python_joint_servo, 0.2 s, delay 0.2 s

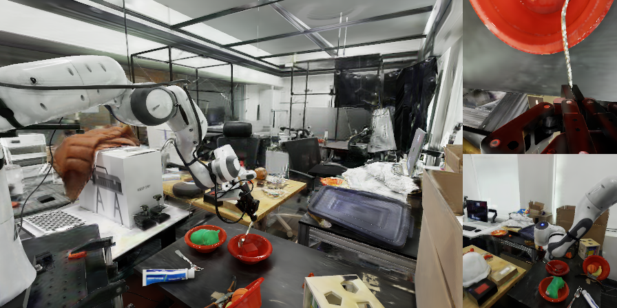R joints 13 72 -2 -67 -37 149 29, 769 123 106, 29 -28 -91, -17 93 -34, 4. Camera 168 -564 577, 56 80 -20, 82 -57 0
arm.servo_j([0.227, 1.261, -0.027, -1.171, -0.654, 2.600, 0.507])
arm.gripper.move(0.004)

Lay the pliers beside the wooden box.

arm.servo_j([0.132, 0.975, -0.031, -1.514, -0.680, 2.598, 0.318])
arm.gripper.move(0.000)
